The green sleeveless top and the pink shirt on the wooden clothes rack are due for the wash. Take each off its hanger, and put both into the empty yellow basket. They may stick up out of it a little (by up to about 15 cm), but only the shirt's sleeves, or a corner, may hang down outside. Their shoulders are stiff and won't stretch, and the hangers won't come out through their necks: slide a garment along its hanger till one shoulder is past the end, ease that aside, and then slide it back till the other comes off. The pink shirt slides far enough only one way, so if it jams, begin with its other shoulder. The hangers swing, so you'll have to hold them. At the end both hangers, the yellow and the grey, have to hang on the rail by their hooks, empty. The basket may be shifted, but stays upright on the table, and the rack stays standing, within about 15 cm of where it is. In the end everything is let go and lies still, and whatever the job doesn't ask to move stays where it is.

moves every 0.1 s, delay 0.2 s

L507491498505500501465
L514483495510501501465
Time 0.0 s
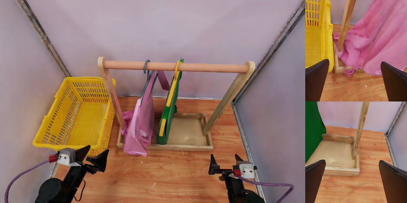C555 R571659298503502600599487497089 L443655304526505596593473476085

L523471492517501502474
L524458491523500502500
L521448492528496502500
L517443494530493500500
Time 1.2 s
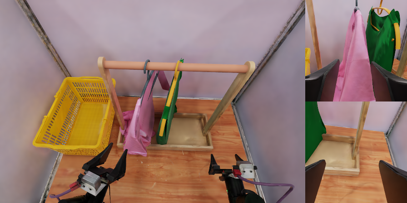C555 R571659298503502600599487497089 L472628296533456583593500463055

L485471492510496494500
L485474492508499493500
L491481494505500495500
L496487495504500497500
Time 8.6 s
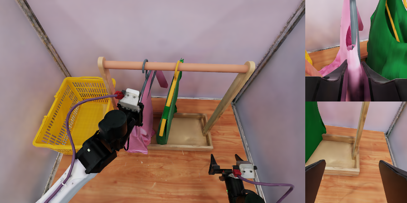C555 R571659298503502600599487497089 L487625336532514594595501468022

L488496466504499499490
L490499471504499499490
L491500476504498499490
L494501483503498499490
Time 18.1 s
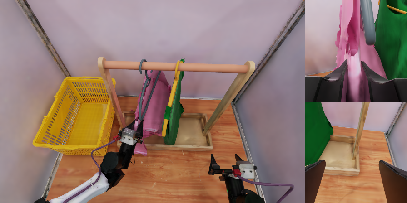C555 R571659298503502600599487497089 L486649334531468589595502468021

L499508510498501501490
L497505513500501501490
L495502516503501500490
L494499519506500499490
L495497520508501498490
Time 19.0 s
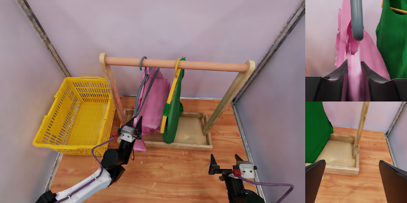C555 R571659298503502600599487497089 L484650340530462587595503468021

L497492515508501498490
L497491514508501499490
L497491511506501499490
L497491508505500499490
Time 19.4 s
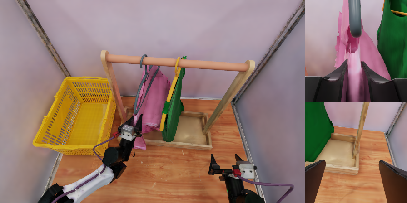C555 R571659298503502600599487497089 L484650343530458586595503468021

L497492507504500499490
L497491506504500499490
L497491506504500499490
L497492506504500499490
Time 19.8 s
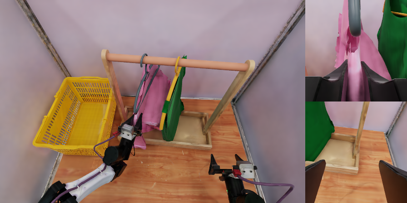C555 R571659298503502600599487497089 L484650343530457585595503468021

L497491506504500499490
L497492506504500499490
L498488507503500500490
L498485508502500500490
L499481511500500501490
L499479513499500501490
L500480515498500502490
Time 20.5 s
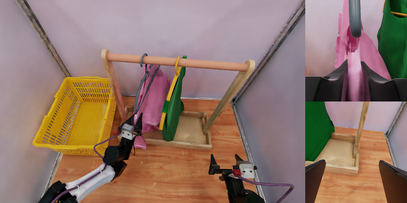C555 R571659298503502600599487497089 L485649344531458586595503468021

L500483514497500501490
L500485514
L499486513498501500490
L499486513498501500490
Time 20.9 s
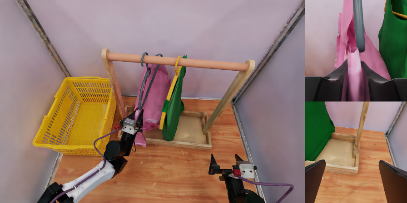C555 R571659298503502600599487497089 L486647347531463587595505468021

L500486514498501500490
L500486512
L500487509
L499488507502502497490
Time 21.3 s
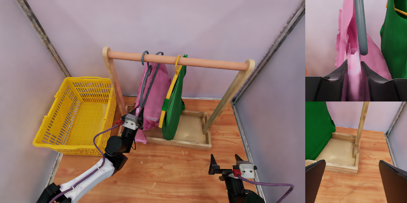C555 R571659298503502600599487497089 L486647349532467589595506469021

L499487506502502497490
L499487506503502497490
L499487506503502497490
L498487505503501497490
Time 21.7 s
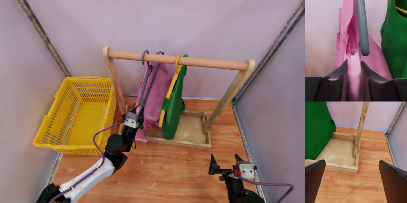C555 R571659298503502600599487497089 L486647350532468589595506468021

L499487505503501497490
L499487505503502497490
L499484505504501497490
L499482506505501496490
L499479506507502496490
L499475506508501495490
L498472506509501495490
L498469505511502494490
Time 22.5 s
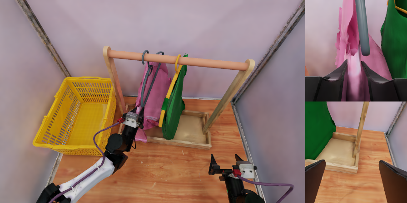C555 R571659298503502600599487497089 L486647350532469590595506468021

L498471504510502495490
L497471503510502495490
L497470503510502495490
L497470503510502495490
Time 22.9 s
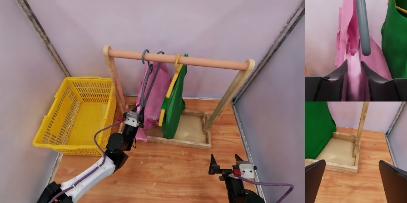C555 R571659298503503600599487497089 L487647351532468589595506468021

L497470502510502495490
L497470502510502495490
L497470502510502495490
L497470502510502495490
L498471501510502495490
L498471498509501494490
L498472495509501494490
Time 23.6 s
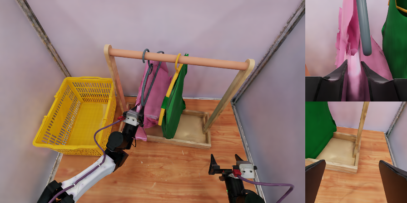C555 R571659298503503600599487497089 L486647353532468589594507468021

L498472494509501494490
L498473494508501494490
L497474494508500494490
L496475495508499494490
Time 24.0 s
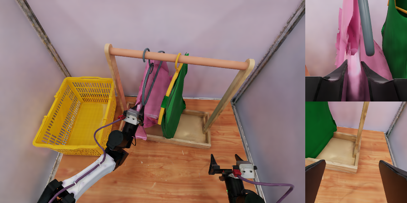C555 R571659298503503600599487497089 L487646353534468588594507467021

L494475495507499494490
L494476495507498494490
L494478495507498494490
L495482496506498495490
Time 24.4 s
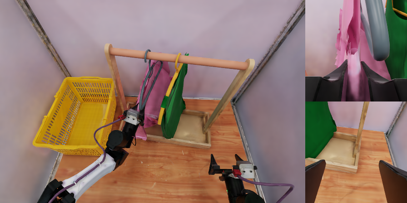C555 R571659298503503600599487497089 L487645353534466588594507466021

L495487497504499496490
L496493498
L497498499
hold
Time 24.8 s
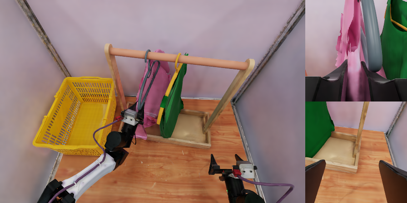C555 R571659298503503600599487497089 L486640352532459586594505467021

L499502500
L500503500
L500503500
L500503500
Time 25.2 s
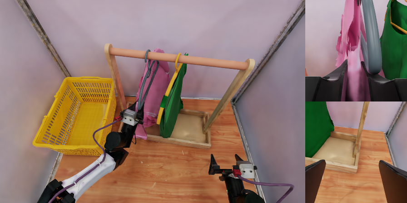C555 R571659298503503600599487497089 L486640352531459586594504467021

L500503500
L500503500
L500503500
L501504500
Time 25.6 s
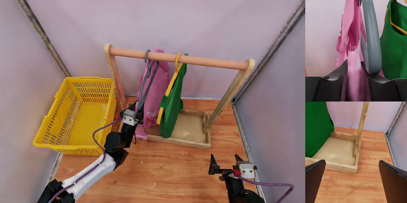C555 R571659298503503600599487497089 L486639352531459585594504467021

L501505501
L501505501
L501505501
L501504501
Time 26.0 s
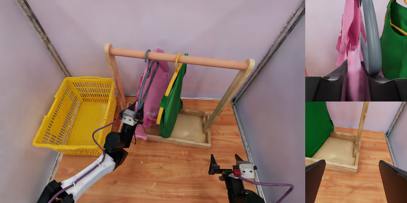C555 R571659298503503600599487497089 L486639352531459586594504467021

L501503501
L500503500
hold
hold
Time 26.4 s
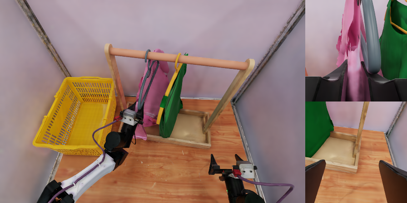C555 R571659298503503600599487497089 L486640352532460586594504467021

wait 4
L501501501500500500507
L501501502501500500500
L501501503503500500500
L502500505504500499500
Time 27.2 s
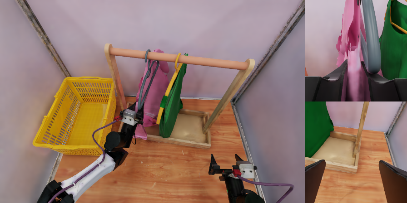C555 R571659298503503600599487497089 L486640352532460586594504467021

L502500506506500499500
L503501508506500499500
L503502509506499499500
L503501509507500499500
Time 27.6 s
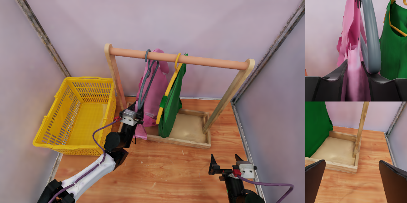C555 R571659298503503600599487497089 L486639352531456585594503467022

L503499509507500499500
L502497509508500499500
L502496507507500500500
L502494505506500500500
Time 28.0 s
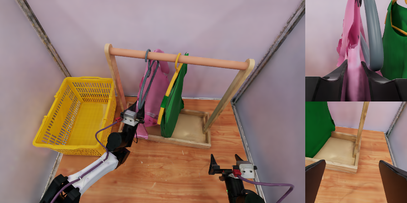C555 R571659298503503600599487497089 L487641354530453583595502467022

L502494504505500501500
L502494504504500501500
L502496505504500502500
L502498504503499502500
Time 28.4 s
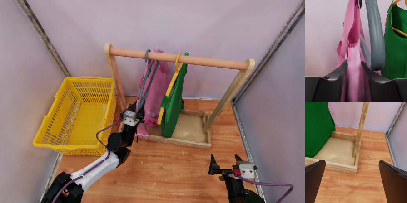C555 R571659298503503600599487497089 L487640354529451582594502467022

L501501503
hold
hold
hold
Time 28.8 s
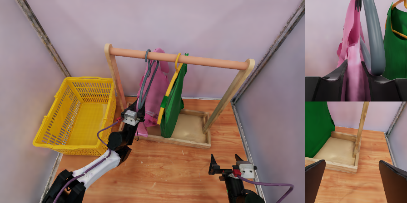C555 R571659298503503600599487497089 L487639355530449581595504468022

hold
hold
hold
hold
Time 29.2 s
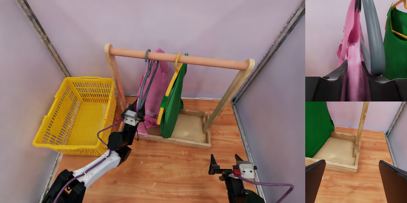C555 R571659298503503600599487497089 L487639355530449581595505468022

hold
hold
hold
hold
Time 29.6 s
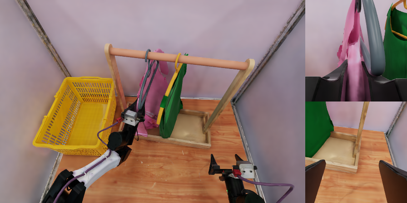C555 R571659298503503600599487497089 L487639355530449581595505468022

hold
hold
hold
hold
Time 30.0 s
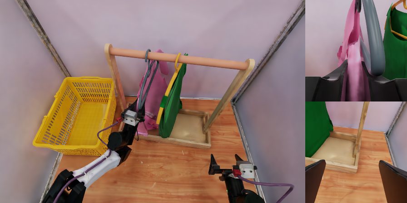C555 R571659298503503600599487497089 L487639355530449581595505468021

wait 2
L500501500499500500509
L500502500
L500503499498500500500
L500503499
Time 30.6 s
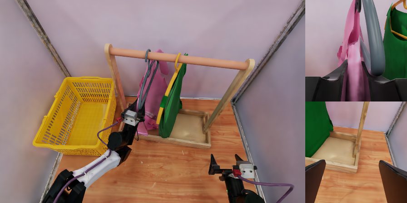C555 R571659298503503600599487497089 L487639355530449581595505468022

L500504498497500501500
L499504498497500501500
L498503497497500501500
L498502496497500500500
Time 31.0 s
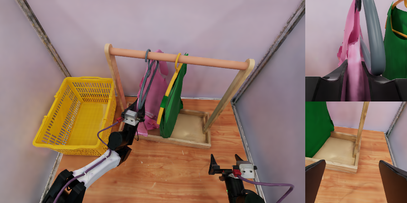C555 R571659298503503600599487497089 L487640355530450581595505468022

L498501496
L497500495
L497499495
L497498495
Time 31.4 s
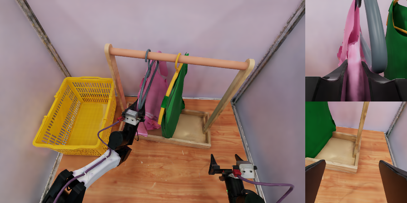C555 R571659298503503600599487497089 L487641356530452582595505469022

L497498495
L497500496
L499503498
L500506499
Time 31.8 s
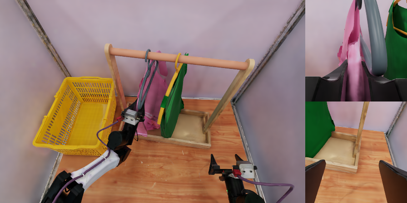C555 R571659298503503600599487497089 L486639355529451582595505469022

L501506501
L501504501
hold
hold
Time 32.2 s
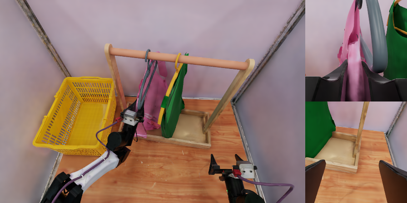C555 R571659298503503600599487497089 L486640355529452583595504469022

hold
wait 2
L500499498499501501490
L500496496498501501490
L499493493496501501490
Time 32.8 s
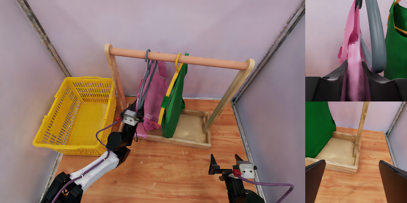C555 R571659298503503600599487497089 L486640355529452583595504469022

L498490491495500502490
L498488488492500502490
L498489486490500502490
L499493487487500503490
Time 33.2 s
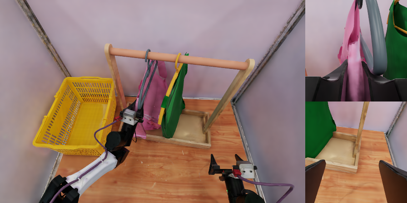C555 R571659298503503600599487497089 L485638353530457585595504468021

L500495488486500503490
L500498489485500504490
L500498490484500504490
L500503492486500503490
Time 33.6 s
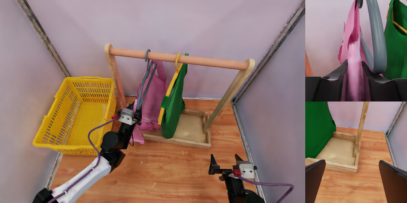C555 R571659298503503600599487497089 L484638349531468589595503468021

L501510493488500503490
L502516496491500502490
L503520498493500502490
L503520499495500502490
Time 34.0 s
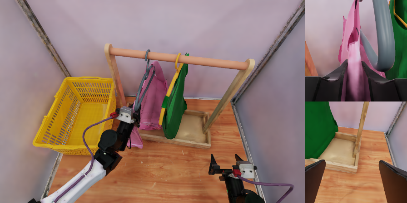C555 R571659298503503600599487497089 L483639347532477592595502468021

L502516499496500502490
L503515499497500501490
L503512499
L503513498
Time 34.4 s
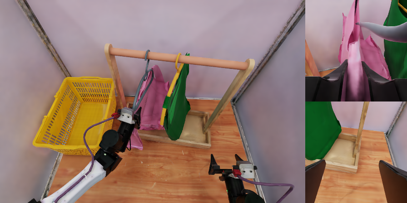C555 R571659298503503600599487497089 L483643347532481593595502468021

L503513498
L503513498499500501490
L503512499
L503509499
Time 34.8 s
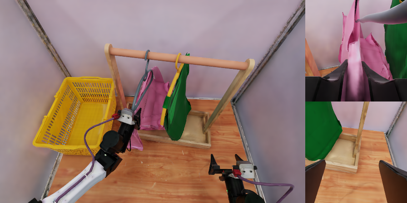C555 R571659298503503600599487497089 L483645346532482593595502468021

L503504499
L503503499
L503503499
L503503499
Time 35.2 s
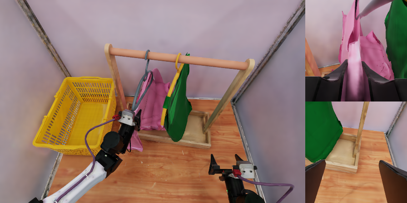C555 R571659298503503600599487497089 L483647346532483593595502468021

L503502500
L502501500
hold
hold
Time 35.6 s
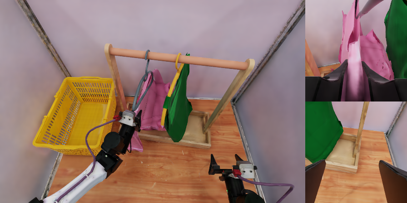C555 R571659298503503600599487497089 L484647346532483593595502468021

hold
L501505502
L501510503
L501517504
L501521505
L501521507
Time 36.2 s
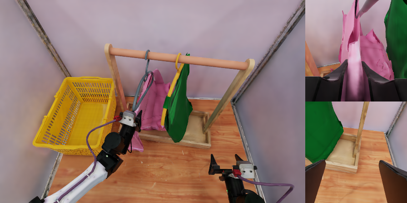C555 R571659298503503600599487497089 L484650346532483593595502468021

L501517509
L501515510502500499490
L500515510
L498516505501500499490
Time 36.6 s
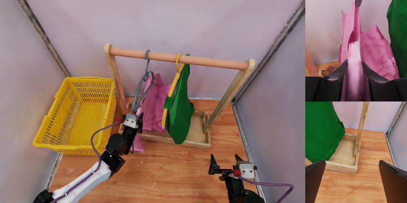C555 R571659298503503600599487497089 L485657348532485593595502468021

L497516500500501500490
L490510485499499500490
L485505474499498499490
L479498463499496499490
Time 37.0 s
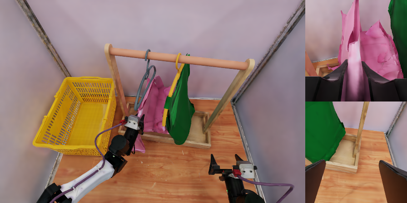C555 R571659298503503600599487497089 L486664348532486594595503468021

L476486457500495498490
L481486468500496498490
L481496469498495500490
L481507470495494503490
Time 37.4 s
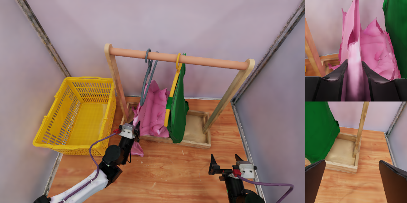C555 R571659298503503600599487497089 L479659336529481594596499471021

L484511475494495504490
L483508471495495505490
L482510470494494506490
L483514472494494507490
